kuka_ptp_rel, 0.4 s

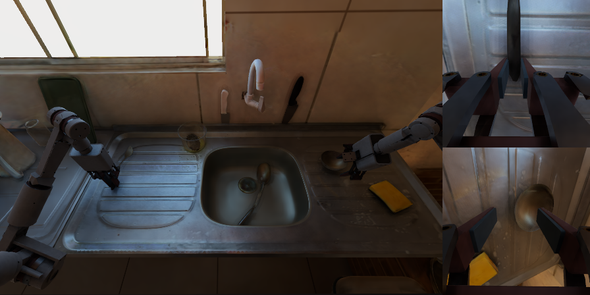R joints 144 -43 -121 -104 55 104 -57, 577 -414 72, 43 0 -90, 90 0 43, 55. L joints -114 -75 113 -116 -24 125 -35, 545 392 29, 10 1 -99, 2 -100 -1, 16. Torso joints 626. Base. Head 0 46. Camera 113 0 648, 70 1 -72, 0 -100 -1

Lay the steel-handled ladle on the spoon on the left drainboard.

R: GRIP(56.4)
L: PTP_REL {A1 0.39, A2 -0.03, A3 0.00, A4 -0.37, A5 0.43, A6 -0.28, A7 0.00}
L: GRIP(39.6)
